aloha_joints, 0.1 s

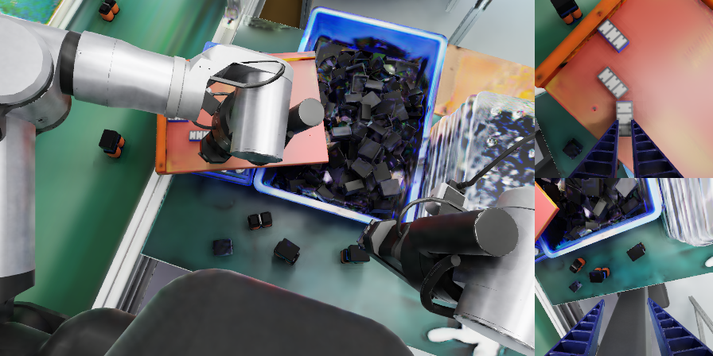R joints -85 -84 54 -140 -102 80 7, 257 -157 261, 16 14 -98, -29 -94 -18, 57. L joints -107 48 -95 -100 87 88 -54, 397 165 182, 17 40 -90, 91 -40 -1, 16. Camera 143 -10 835, 30 10 -95, 30 -95 0
[-1.860, 0.834, -1.654, -1.749, 1.524, 1.535, -0.941, 0.16, -1.475, -1.465, 0.938, -2.443, -1.783, 1.399, 0.126, 0.56]

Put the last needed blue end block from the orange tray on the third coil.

[-1.892, 0.870, -1.638, -1.861, 1.502, 1.528, -0.872, 0.00, -1.475, -1.465, 0.938, -2.443, -1.783, 1.399, 0.126, 0.56]
